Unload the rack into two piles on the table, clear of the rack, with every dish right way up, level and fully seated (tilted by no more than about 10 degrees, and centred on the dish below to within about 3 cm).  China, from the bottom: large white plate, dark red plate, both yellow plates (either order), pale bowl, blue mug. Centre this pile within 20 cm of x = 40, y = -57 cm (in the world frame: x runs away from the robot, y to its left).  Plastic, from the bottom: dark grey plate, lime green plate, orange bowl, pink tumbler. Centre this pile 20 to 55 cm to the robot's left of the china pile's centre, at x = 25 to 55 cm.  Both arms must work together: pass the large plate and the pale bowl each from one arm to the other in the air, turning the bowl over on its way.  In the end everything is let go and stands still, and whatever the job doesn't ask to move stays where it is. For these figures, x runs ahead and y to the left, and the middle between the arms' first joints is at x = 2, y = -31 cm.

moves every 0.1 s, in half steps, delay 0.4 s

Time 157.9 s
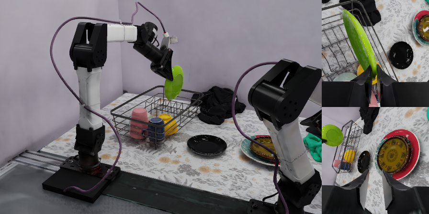C522 R613604457486531594565575486026 L515592539572564528554475420007

L520486458558534519495
L523490454559534517495
L525490455559534517495
L528496456559532517495
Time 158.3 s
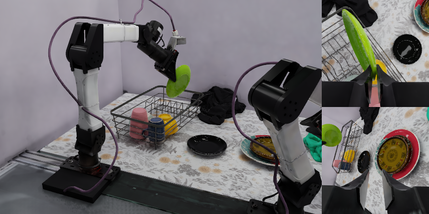C522 R613604457486531594565575486026 L518592532571565528540496408007

L532498456559532517495
L534504455560530514495
L533508458559528512495
L534510460558528510495
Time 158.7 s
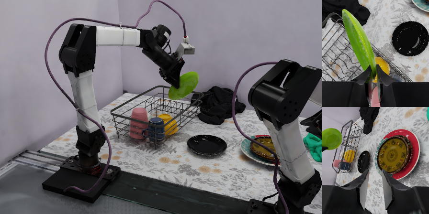C522 R613604457486531594565575486026 L520594523569567528523516404007

L536506463558528510495
L538508467557528509495
L538514467555528510495
L534524469555526510495
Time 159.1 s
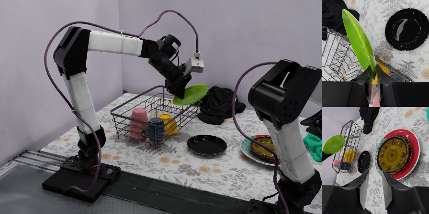C522 R613604457486531594565575486026 L525602510566570529499539408007

L533528471553526510495
L534532478555526510495
L537534485555526510495
L533514500544518504495
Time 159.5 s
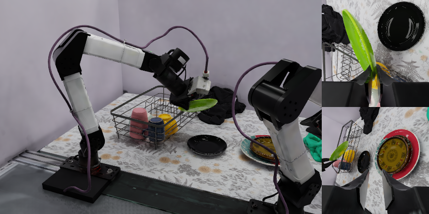C522 R613604457486531594565575486026 L529609500565569532479557421007

L529512506538516502495
L529506511537516498495
L529510506535516499495
L524508504529512500495
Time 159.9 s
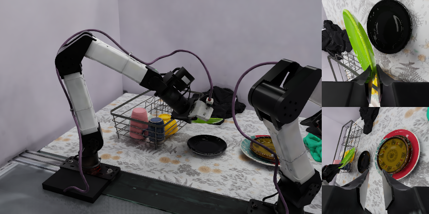C522 R613604457486531594565575486026 L531619492563569535460568438006

L525500506523510498495
L523492511522508494495
L520496510519506493495
L519500507518506496495
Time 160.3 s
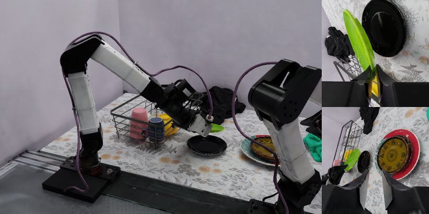C522 R613604457486531594565575486026 L533625491563568538451572452006

L519500507515506495495
L520496506515506495495
L519496509515504495495
L517494508515504495495
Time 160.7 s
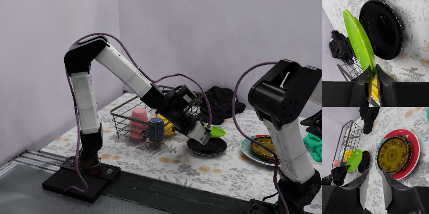C522 R613604457486531594565575486026 L534628491563567540447574459006

L517490508513502494495
L515486508510500493495
L517482508507500492495
L515482508507500492495
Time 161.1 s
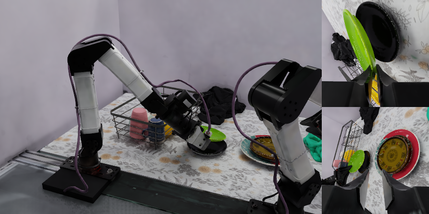C522 R613604457486531594565575486026 L534631491563566540445575463006

L514482507508500494495
L512484507506500495495
L511486506506498495495
L509488505
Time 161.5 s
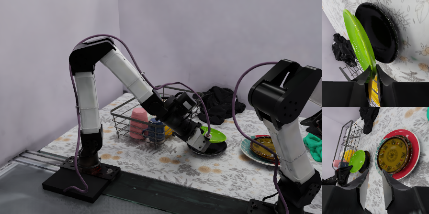C522 R613604457486531594565575486026 L534631491564565541445576465006

L508490503
L505492502
L505492502
L504494500
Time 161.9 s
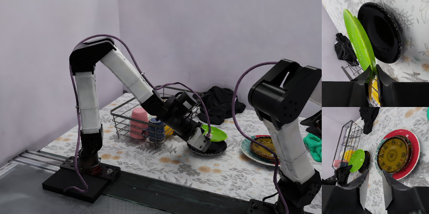C522 R613604457486531594565575486026 L535630492565564542446577467006

L504496500
L504496500
L504496500
L504496500
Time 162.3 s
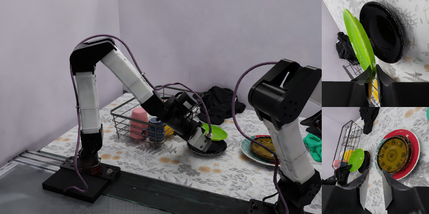C522 R613604457486531594565575486026 L536630492565562543447578467006

L504496498
hold
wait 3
L500520500500502500495
L500532500501502497495
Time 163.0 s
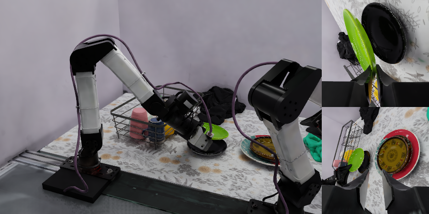C522 R613604457486531594565575486026 L536629492566562543447579468006

L499542498
L495538498501500497495
L492534497503500496495
L495528498
L493528499
L489530501503500496495
L488528499
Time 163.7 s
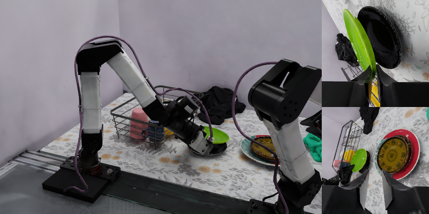C522 R613604457486531594565575486026 L537634492566561543448579468006

L488528499
L488524499
L488518499
L487514500
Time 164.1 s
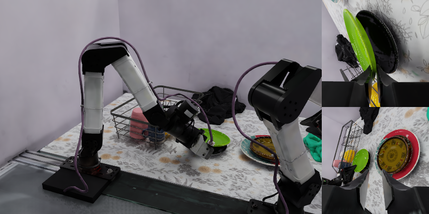C522 R613604457486531594565575486026 L538637492568559544449580469006

L485512500
L484514499
L482516500
L482516500
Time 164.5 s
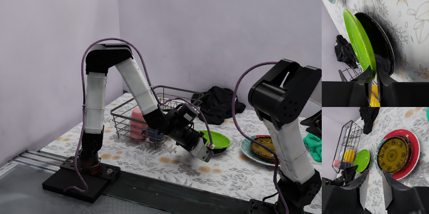C522 R613604457486531594565575486026 L538638492568558544451581469006

L485514500
L491508500
hold
hold
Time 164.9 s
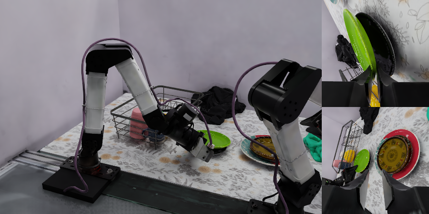C522 R613604457486531594565575486026 L539638491569558544451582469006

hold
hold
hold
L503496501500500500518
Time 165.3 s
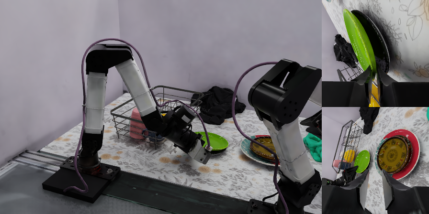C522 R613604457486531594565575486026 L537640491568559544450581469006

L504492503500500500517
L500488500494500507515
L496484497489500514500
L489476492484500523500
L485464483480502527500
L467454478475498527500
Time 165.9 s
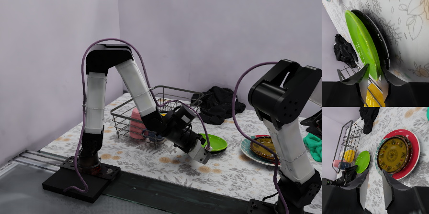C522 R613604457486531594565575486026 L536640491568559544450581469022

L448450474471494529500
L425438476472486526500
L411424480471478522500
L398414490470468521500
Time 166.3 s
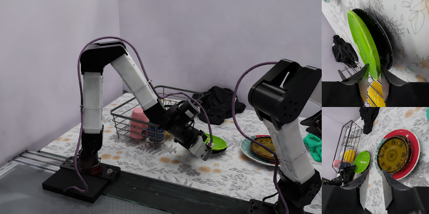C522 R613604457486531594565575486026 L536636491563565542443576468022

L390408501467460520500
L384418517465454521500
L377428529463450524500
L377444535461450525500
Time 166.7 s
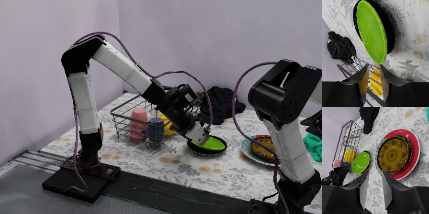C522 R613604457486531594565575486026 L530624489557572539441569458022

L385452536460452523500
L393464537461454520500
L404470536460454519500
L414482538460456519500
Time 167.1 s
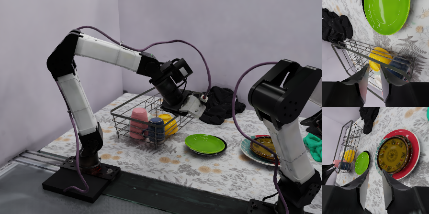C522 R613604457486531594565575486026 L519607494548577542451563440022

L422492541459458517500
L427500543458458515500
L432502543459458512500
L439506544460456510500
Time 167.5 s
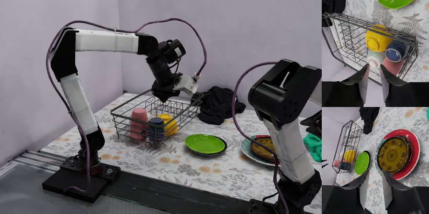C522 R613604457486531594565575486026 L508599503536583543464554424022

L443510542460456510500
L447518542460456508500
L449522542460454508500
L450530539459454506500
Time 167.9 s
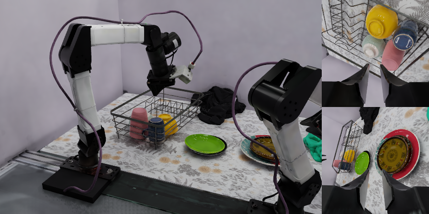C522 R613604457486531594565575486026 L499598516520591537483541410022

L452532534460452505500
L455538526460452505500
L458536515462454504500
L467526500468464502500
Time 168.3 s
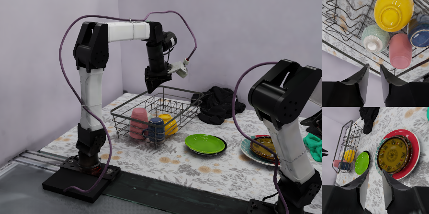C522 R613604457486531594565575486026 L493601529510595529502529404022

L471522489471468500500
L476516482473474499500
L479514483476476500500
L482514484476478500500
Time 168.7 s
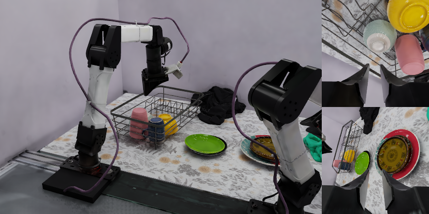C522 R613604457486531594565575486026 L488608538501598519522518404022

L484514479478482499500
L485510474481486498500
L487508473484488499500
L487510473484488499500
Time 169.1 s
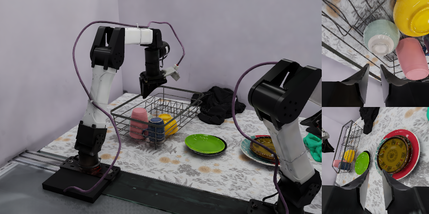C522 R613604457486531594565575486026 L485612541499599514532514406022

L485516472482488500500
L485514472482490500500
L485512474482492500500
L487510473484492499500
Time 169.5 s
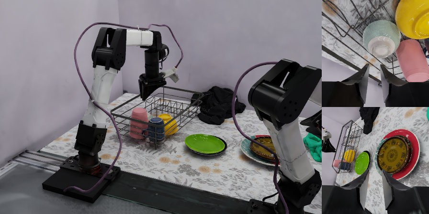C522 R613604457486531594565575486026 L485614542498599512535512407022

L489508472484492499500
L489508472484492499500
L489504472484492499500
L488504475485494500500
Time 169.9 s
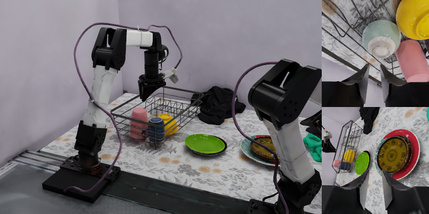C522 R613604457486531594565575486026 L484615542498599511537511408022

L489504476487496501500
L493502481490498502500
L496500486494500501500
L498500492
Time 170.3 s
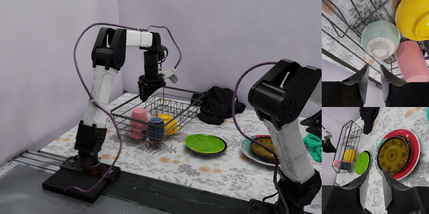C522 R613604457486531594565575486026 L484616541499600510539509408022

hold
hold
hold
hold
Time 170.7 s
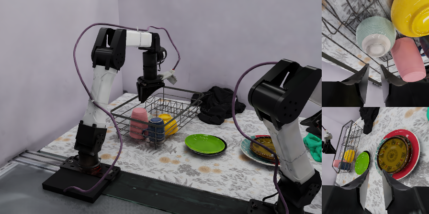C522 R613604457486531594565575486026 L483616538498600505540505409022

L499498503503500501540
L499498503503500501540
L500498504503500501533
L500498504503500501507
L500498504
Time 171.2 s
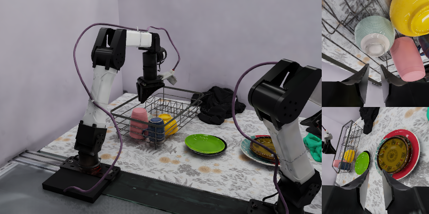C522 R613604457486531594565575486026 L483616538498600504540504409028

L500498504
L500498504
L502498504
L500516504
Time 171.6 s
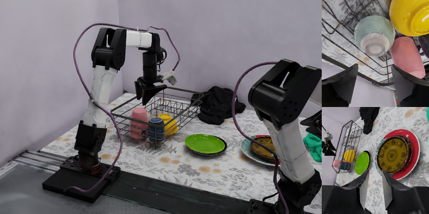C522 R613604457486531594565575486026 L483616538498600504540504409066

L502530504
L501540502503500501500
L503528505
L504522509507502497500
L507516510509502496500
